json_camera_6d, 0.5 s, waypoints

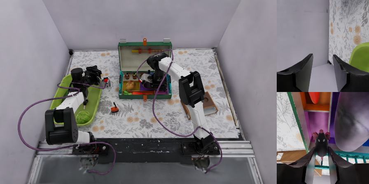R 158 -23 1062, 3 60 80, 1 -80 60, 22. L -250 -131 1002, 46 -54 71, 1 80 60, 40. Camera 972, -3 -51 -86
{"right": {"position": [0.158, -0.023, 1.062], "rotation": [-1.000, 0.008, 0.026, 0.009, -0.800, 0.601], "gripper": 0.022}, "left": {"position": [-0.250, -0.131, 1.002], "rotation": [0.890, 0.265, -0.370, 0.009, 0.802, 0.597], "gripper": 0.040}}

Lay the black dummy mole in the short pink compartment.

{"right": {"position": [0.159, -0.016, 1.065], "rotation": [-1.000, 0.009, 0.026, 0.009, -0.800, 0.600], "gripper": 0.000}, "left": {"position": [-0.250, -0.132, 1.002], "rotation": [0.891, 0.264, -0.369, 0.009, 0.802, 0.597], "gripper": 0.040}}
